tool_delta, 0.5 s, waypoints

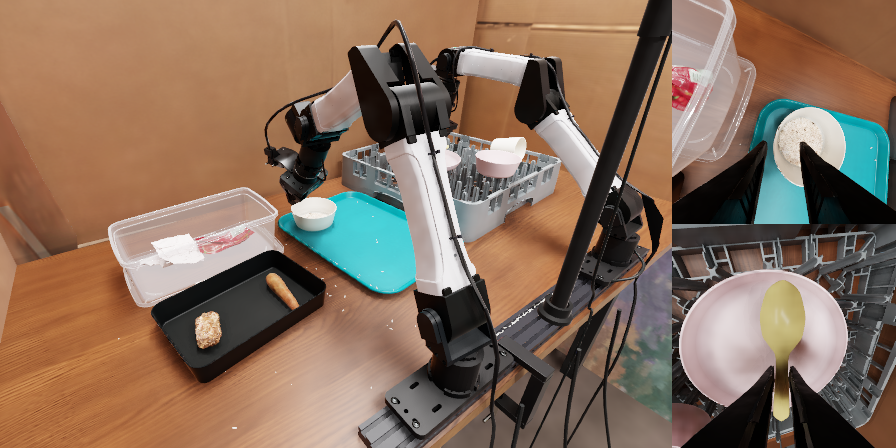R 276 329 1022, -11 98 15, -50 -19 85, 13. L -99 370 776, -31 84 44, 58 -20 79, 35. Camera 475, 0 50 87, 100 1 0

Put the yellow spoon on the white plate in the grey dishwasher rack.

R498494531503500500487 L477490544502496500499
